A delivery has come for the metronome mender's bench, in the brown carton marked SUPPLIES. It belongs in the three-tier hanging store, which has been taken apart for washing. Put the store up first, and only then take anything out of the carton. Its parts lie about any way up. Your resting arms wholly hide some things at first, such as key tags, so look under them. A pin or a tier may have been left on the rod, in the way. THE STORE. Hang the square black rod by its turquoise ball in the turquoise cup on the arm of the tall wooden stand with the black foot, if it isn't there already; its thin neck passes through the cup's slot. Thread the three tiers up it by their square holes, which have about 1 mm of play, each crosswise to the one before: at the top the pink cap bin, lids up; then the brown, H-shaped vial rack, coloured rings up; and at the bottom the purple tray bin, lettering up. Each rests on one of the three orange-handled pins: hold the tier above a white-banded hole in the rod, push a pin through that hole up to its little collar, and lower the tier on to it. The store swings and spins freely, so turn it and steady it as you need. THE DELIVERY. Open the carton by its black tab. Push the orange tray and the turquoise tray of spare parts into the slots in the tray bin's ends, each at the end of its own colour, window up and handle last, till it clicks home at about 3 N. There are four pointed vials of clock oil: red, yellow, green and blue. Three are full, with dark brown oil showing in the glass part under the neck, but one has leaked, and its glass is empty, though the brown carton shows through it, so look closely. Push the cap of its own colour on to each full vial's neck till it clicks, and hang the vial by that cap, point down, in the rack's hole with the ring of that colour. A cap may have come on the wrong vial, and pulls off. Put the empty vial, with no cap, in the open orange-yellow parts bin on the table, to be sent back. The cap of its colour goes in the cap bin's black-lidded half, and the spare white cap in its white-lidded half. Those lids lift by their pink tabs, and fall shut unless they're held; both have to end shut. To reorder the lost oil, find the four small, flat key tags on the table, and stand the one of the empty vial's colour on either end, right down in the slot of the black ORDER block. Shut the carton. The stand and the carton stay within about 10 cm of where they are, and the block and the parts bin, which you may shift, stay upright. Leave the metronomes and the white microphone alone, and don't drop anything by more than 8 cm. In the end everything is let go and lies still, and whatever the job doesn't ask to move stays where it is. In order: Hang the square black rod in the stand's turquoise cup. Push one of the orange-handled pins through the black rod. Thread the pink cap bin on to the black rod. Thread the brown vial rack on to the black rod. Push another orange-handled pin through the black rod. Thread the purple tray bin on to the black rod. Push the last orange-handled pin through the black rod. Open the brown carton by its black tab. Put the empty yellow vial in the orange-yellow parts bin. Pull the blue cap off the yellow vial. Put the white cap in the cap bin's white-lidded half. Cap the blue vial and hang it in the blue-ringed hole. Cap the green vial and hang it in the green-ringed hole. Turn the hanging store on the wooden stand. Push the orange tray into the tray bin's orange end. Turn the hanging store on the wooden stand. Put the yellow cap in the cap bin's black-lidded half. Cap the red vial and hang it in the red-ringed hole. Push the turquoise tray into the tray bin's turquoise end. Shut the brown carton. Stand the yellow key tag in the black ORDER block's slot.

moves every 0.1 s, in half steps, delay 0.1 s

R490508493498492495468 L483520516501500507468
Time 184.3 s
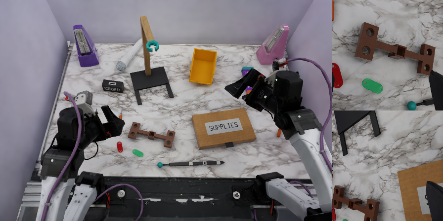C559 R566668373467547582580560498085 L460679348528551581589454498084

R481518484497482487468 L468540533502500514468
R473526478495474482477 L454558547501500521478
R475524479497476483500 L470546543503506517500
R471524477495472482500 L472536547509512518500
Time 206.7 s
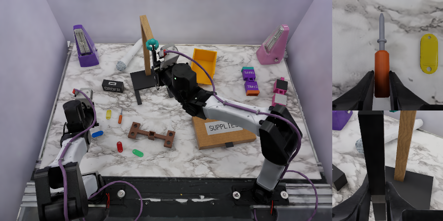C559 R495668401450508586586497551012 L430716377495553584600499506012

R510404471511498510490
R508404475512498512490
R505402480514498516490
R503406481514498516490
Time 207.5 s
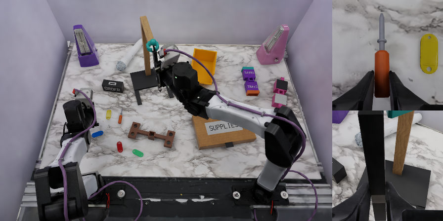C559 R496665399450511586586496551012 L430716377495553584600499506012

R499434488512498512490
R497464496507498508490
R496498503
R496520504
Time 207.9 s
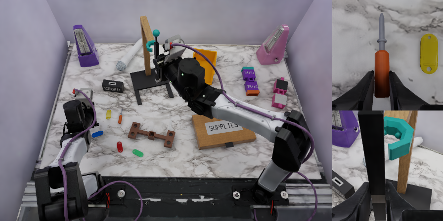C559 R497653396448502586586500552012 L430716377495553584600499506012

R496522504
R496522504
R496522504
R496524504
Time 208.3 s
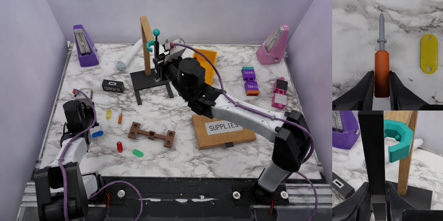C559 R497652397448501586586500552012 L430716377495553584600499506012

R496524503
R496524503
R496522503
R499518502
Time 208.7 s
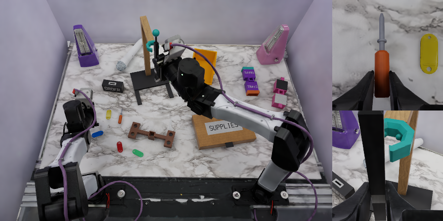C559 R496653397448501586586500552012 L430716377495553584600499506012

R502512501
R503508499
hold
hold
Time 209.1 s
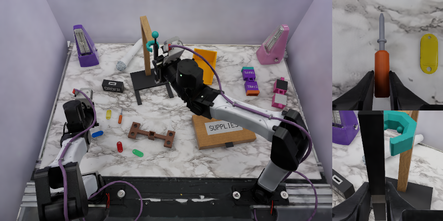C559 R496656397448503586586499552012 L430716377495553584600499506012

hold
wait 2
R499526502
R499558506499500497490
R497566505
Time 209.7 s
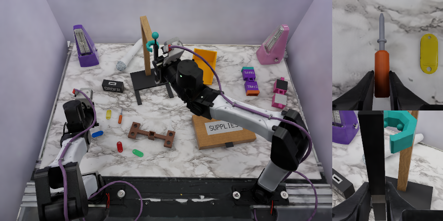C559 R496657397448503586586499552012 L430716377495553584600499506012

R494568508
R496558509
R497552510
R501552512504498504490
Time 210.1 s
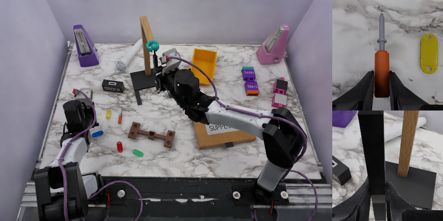C559 R496670397448507585585498552012 L430716377495553584600499506012

R496518522506498505490
R492488530507498508490
R489474535505500507490
R488468534506500505490
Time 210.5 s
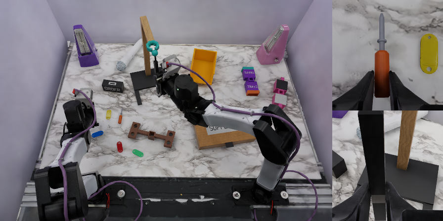C559 R496678399448507585585498553012 L430716377495553584600499506012

R488468538506500505490
R488472537504500504490
R490476533
R489472530
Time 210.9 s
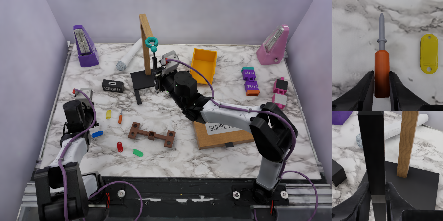C559 R495676402447506585585498553012 L430716377495553584600499506012

R488466528504504504490
R490470524504504504490
R492472516
R495478511
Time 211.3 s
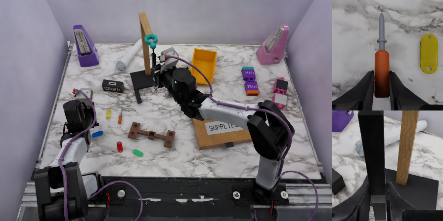C559 R494675405448504585585499552012 L430716377495553584600499506012

R495478511
R495478511
R493478510
R496480509
R497488505
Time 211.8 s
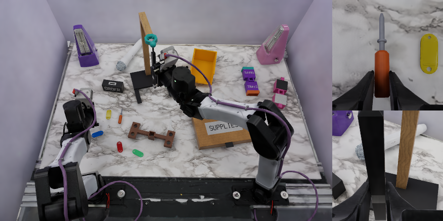C559 R493673406448502585585499552012 L430716377495553584600499506012

hold
R502512501
R503516499
R503512499
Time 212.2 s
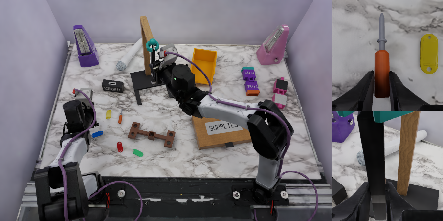C559 R492671406448501585585499552012 L430716377495553584600499506012

R503506499
R503502499
hold
hold
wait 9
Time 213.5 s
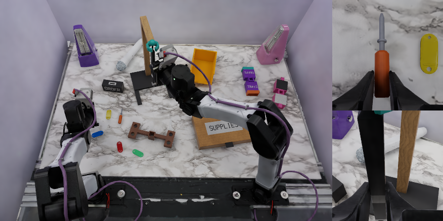C559 R492672406448502585585499552012 L430716377495553584600499506012

hold
R502504501
R502508501
R502512501
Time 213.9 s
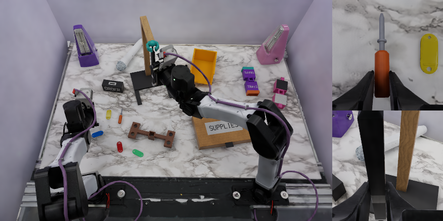C559 R493673406448503585585499552012 L430716377495553584600499506012

R500512500
R499510502
R497516501
R500500500500500500490
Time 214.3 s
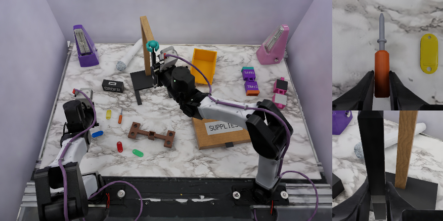C559 R493674406448503586586499552012 L430716377495553584600499506012

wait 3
R497506501
R496508503
R494512504
R493516505
R493516505
R494516504
R494516504
R493516505
R494516504
R494514504
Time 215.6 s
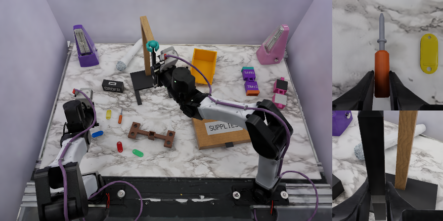C559 R493674406448502586586499552012 L430716377495553584600499506012

R494514504
R495514502
R496512500
R496508498
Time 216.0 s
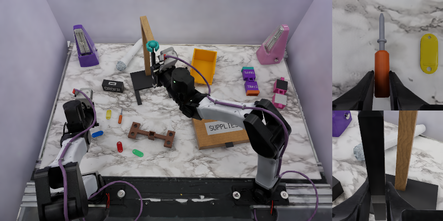C559 R493675407449502586586499551012 L430716377495553584600499506012

R498508499
R498506499
R498508499498498499529
R498506499498498499529
R498506499498498499526
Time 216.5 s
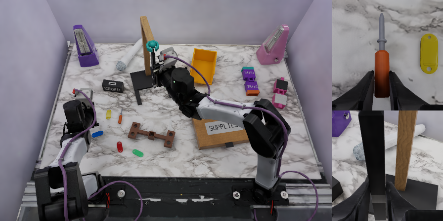C559 R493676407449503586586499551026 L430716377495553584600499506012

R499494497
R499482497
R499480497504498504500
R499480497504498504500
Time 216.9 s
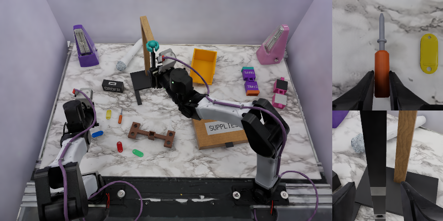C559 R493679407449506586586498551039 L430716377495553584600499506012

R501480498504498504500
R501480498504498504500
R514476471504500504500
R529472447505502507500
R533472443504504506500
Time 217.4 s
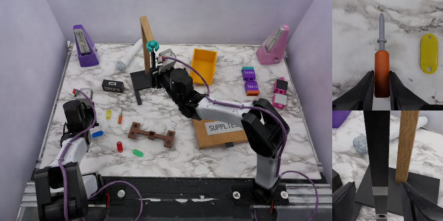C559 R493679406448506585585498552039 L430716377495553584600499506012

R554470460504508506540
R570476481503514508540
R589500495500520504533
R600516501496522503507
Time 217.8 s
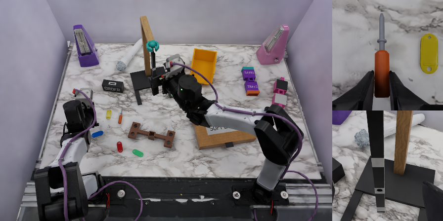C559 R500676399448504586586498552079 L430716377495553584600499506012

R605518505496526503500
R604516502496524504500
R602512502496524504500
R602512502496522504500
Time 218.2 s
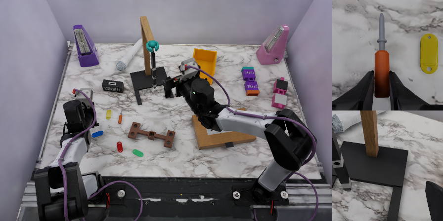C559 R514681399457508590590499543084 L430716377495553584600499506012

R600514501496522503500
R599522498495520502500
R597530494493518501500
R589530493491516500500
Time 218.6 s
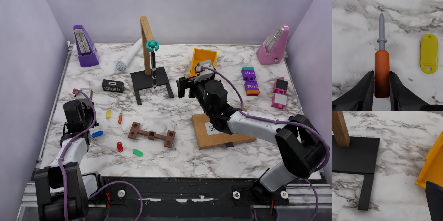C559 R529684399465510593594500535084 L430716377495553584600499506012

R589532493491514500500
R587532492491514500500
R589540491487514498500
R591544492487516498500
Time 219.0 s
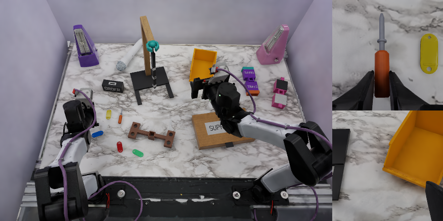C559 R543687400474512596597501526084 L430716377495553584600499506012

R589544491487516498500
R589546488487514498500
R589546488486514497500
R589544488486514497500
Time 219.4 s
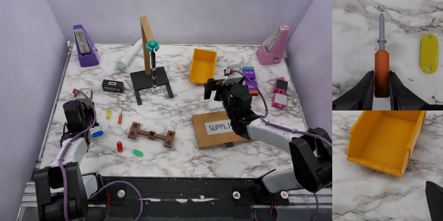C559 R557690400483515597599502517084 L430716377495553584600499506012

R586544489486514497500
R585548486487514496500
R585552486485512495500
R586550485486512493500
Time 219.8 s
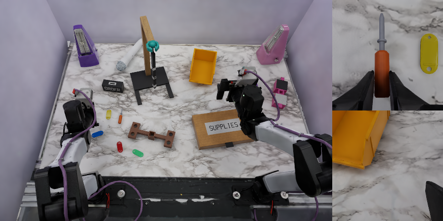C559 R572694400492518598600502507084 L430716377495553584600499506012

R586546489487512494500
R586546489487512494500
R582546492489512495500
R582546492489512495500
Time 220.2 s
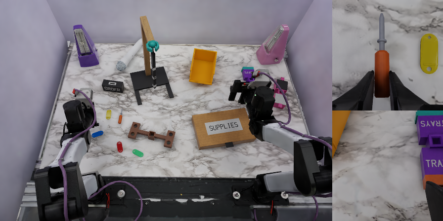C559 R586698400502522598600502498084 L430716377495553584600499506012

R582548492489510495500
R581548494489510495500
R583542499489510495500
R581532504491510496500
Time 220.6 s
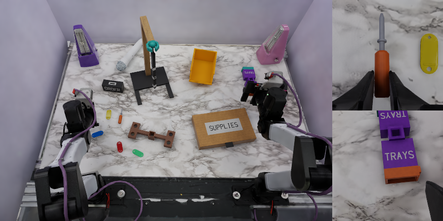C559 R601702400511525596599501489084 L430716377495553584600499506012

R581522509494510495500
R583518512496510494500
R584514515498510495500
R581514513498510495500
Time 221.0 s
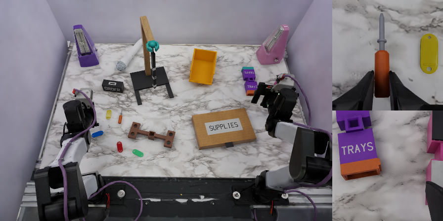C559 R614707399518530594598501481084 L430716377495553584600499506012

R557510511498506495500
R547510510498504495500
R538510510498504495500
R538512508497504496500
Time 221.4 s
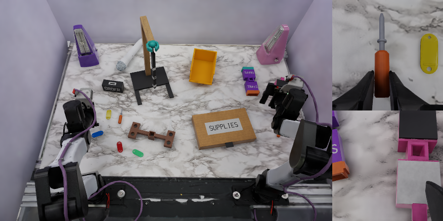C559 R624709399523532592597500475084 L430716377495553584600499506012

R538514505497506496500
R533510505
R528508507499502497500
R525506508
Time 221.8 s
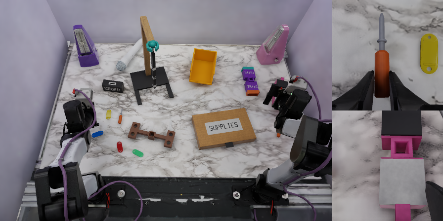C559 R629712398526534590596500472084 L430716377495553584600499506012

R523504507499502497500
R521504508
R521506506497502496500
R519506507
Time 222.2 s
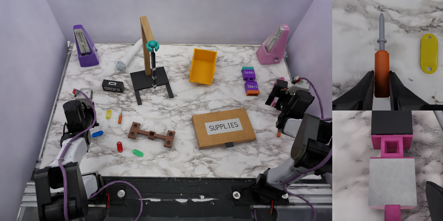C559 R631713398528534590596501470084 L430716377495553584600499506012

R514504507
R508502506
R505504507
R505504507
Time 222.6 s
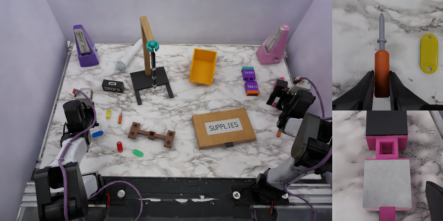C559 R632713398528534590595501470084 L430716377495553584600499506012

R506504505
R504502502
hold
hold
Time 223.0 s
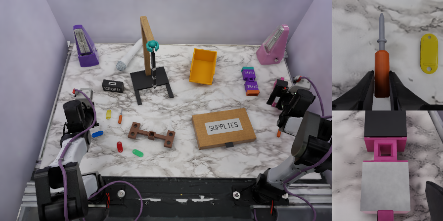C559 R633714399528535589595499470084 L430716377495553584600499506012

hold
R504522496503504499500
R508542493504506500500
R509554487507506499500
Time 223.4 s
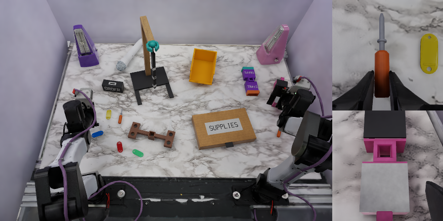C559 R633714400528534590595499470084 L430716377495553584600499506012

R504560482504506502500
R502544483504504500500
R500526491507504499500
R497518492507504499500
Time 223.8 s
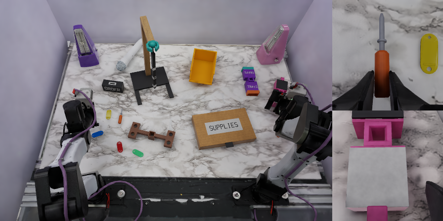C559 R635723399530534589595499469084 L430716377495553584600499506012

R497520492
R498522495504502500500
R496522498
R498522499504500500500
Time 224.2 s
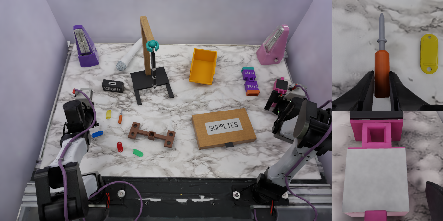C559 R635725400530531590595498469084 L430716377495553584600499506012

R496516498
R496506498
R497500496
R496500496
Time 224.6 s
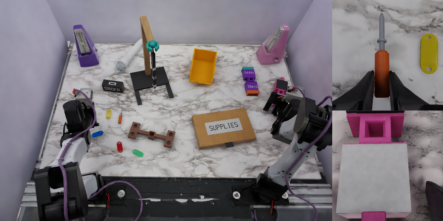C559 R635727400530530590595498469084 L430716377495553584600499506012

R496502494
R496504494
R495506493
R495508493
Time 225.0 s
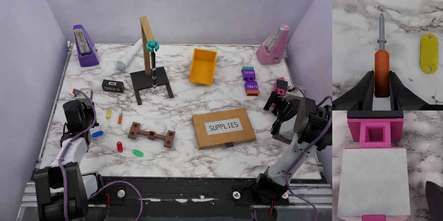C559 R636726401531528591595498469084 L430716377495553584600499506012

R496510491
R496510494
R497506496
R498504499
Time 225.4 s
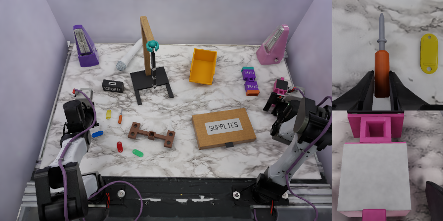C559 R635727400530529591595498469084 L430716377495553584600499506012

hold
hold
R498500499500500500460
R498500499500500500460
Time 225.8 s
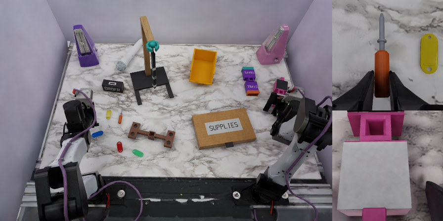C559 R635727400530529591595498469078 L430716377495553584600499506012

R500500500500500500466
R502500501500500500489
R500500500500500500489
R500498500500500500489
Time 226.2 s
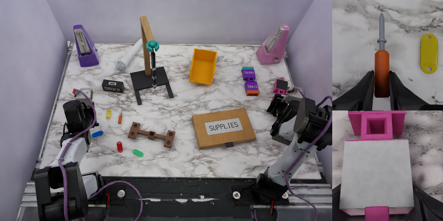C559 R635727399530529591595499469050 L430716377495553584600499506012

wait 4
R502466505
R505434512503500499490
R504412511
R504394513
R504398511504500497490
R503414504
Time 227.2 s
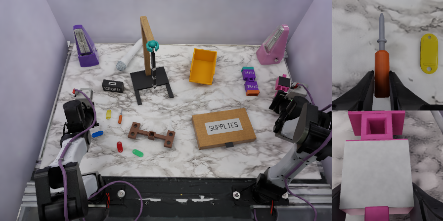C559 R635719399530530591595499469050 L430716377495553584600499506012

R502446501
R504466502
R505474507
R508470511
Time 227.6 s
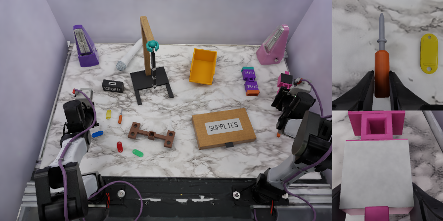C559 R634714398530533590595499469050 L430716377495553584600499506012

R508462515506500496490
R510458516509500496490
R510458516509500496490
R505464512509500496490
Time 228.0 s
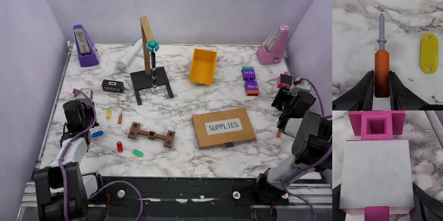C559 R634714398530533590595499469050 L430716377495553584600499506012

R502480505506500496490
R499494502
hold
hold
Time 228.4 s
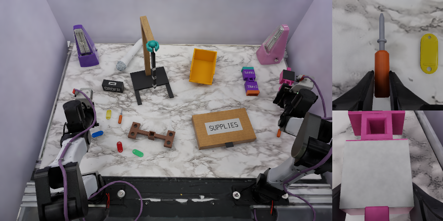C559 R635710400530530591595499469050 L430716377495553584600499506012

R472502493497496501490 L519490507505508498490
R443502485496492503490 L540480513513516497490
R417502479496490504490 L559470520518522495490
R419512473493490505490 L559470520519522494490
R420520472490490506490 L565466521521524493490
R424526469488492505490 L572466522523528489490
